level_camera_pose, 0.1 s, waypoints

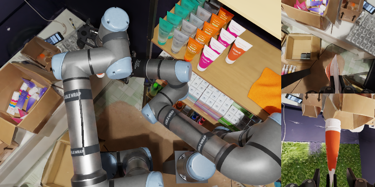R -111 883 406, -91 34 23, -25 0 -97, 48. L -159 865 420, -31 95 5, 22 2 97, 10. Camera 1463, 1 95 31, 100 -1 0
R472721351409534523475500403048 L460716355469595505522502597010

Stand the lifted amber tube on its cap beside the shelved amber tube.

R472721351409534523476500403048 L462715355469595506524502597000
